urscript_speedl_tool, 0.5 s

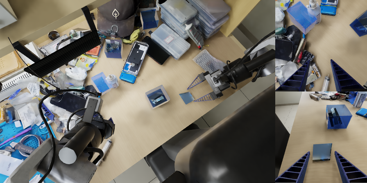R 247 707 181, -80 46 -38, -43 0 90, 61. L -128 611 68, 10 87 49, 98 0 -20, 51. Camera 732, 0 96 27, 100 0 0

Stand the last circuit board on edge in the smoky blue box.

speedl(in_tool([-0.018, -0.001, 0.011, -0.02, -0.02, 0.01]), a=5) # right
rq_move(102) # right
speedl(in_tool([0.000, 0.000, 0.000, 0.00, 0.00, 0.00]), a=5) # left
rq_move(130) # left
